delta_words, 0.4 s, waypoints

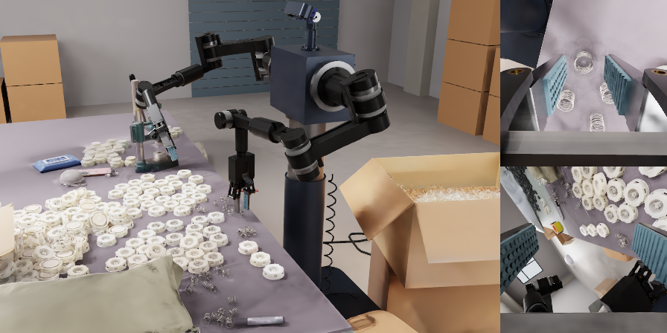R -280 617 1836, 38 53 -76, 18 77 62, 80. L -31 839 1854, 0 100 0, -75 0 -66, 36. Camera 873, 0 34 94, 100 0 0

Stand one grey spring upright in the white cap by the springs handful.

R right 0 open 3 L down 8 tipaway 0 close 24
